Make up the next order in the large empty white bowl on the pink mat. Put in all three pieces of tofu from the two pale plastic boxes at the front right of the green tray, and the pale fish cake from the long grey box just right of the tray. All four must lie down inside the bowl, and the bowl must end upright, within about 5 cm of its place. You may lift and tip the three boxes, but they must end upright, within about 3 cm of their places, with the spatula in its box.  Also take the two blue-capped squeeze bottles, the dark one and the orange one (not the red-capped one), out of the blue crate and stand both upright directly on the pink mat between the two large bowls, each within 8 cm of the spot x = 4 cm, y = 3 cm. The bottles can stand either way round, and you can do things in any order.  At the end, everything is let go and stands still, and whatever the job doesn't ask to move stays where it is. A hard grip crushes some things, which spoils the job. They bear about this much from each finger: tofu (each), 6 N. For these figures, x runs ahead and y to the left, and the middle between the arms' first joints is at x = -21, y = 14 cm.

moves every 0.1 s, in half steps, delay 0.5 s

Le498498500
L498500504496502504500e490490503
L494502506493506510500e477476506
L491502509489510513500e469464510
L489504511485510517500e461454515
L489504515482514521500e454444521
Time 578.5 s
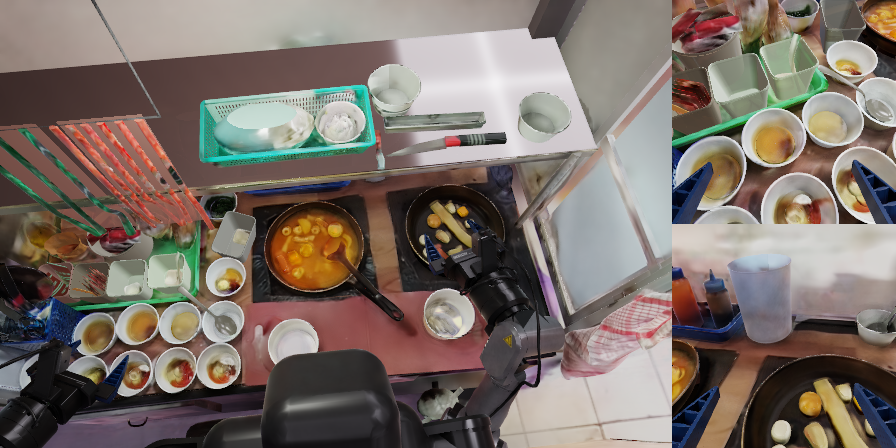C565 R557736356465531589593505535101e561756249 L382733291523559577596500471101e392723190

L489506519480516523500e452434528
L486506521478518526500e451426536
L488506523476520530500e452420547
L488508527475522532500e456414555
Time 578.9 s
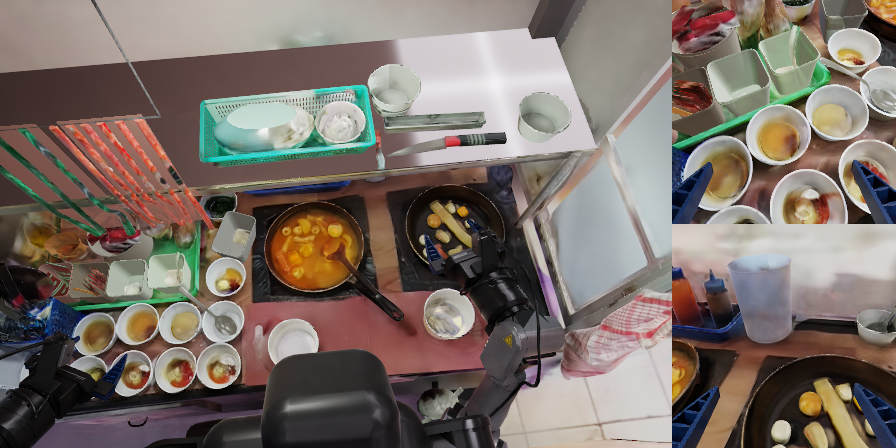C565 R557736356465531589593505535101e561756249 L381733292522565573594505466101e387717192

L490510529473524534500e463410565
L492512529471524534500e470408576
L495512534473526536500e478410583
L497514536473526536500e489414589
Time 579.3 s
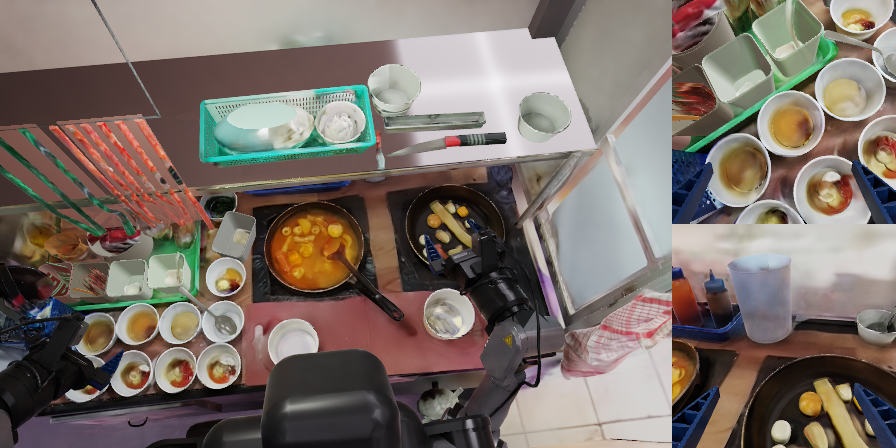C565 R557736356465531589593505535101e561756249 L378734296517578560587516454101e377703198

L501516536473526536500e499420598
L503516536473528536500e508426601
L507518535473528534500e518434604
L509520537475528534500e526446602
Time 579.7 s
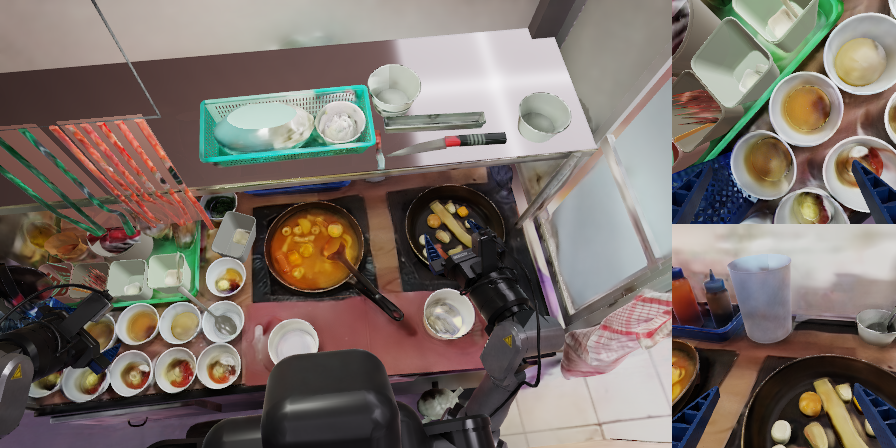C565 R557736356465531589593505535101e561756249 L376735303505591542572525436101e370685213

L513522535477528532500e533456599
L514518533480528531500e539460591
L516518533482526527500e542470585
L518520529484524525500e542480577
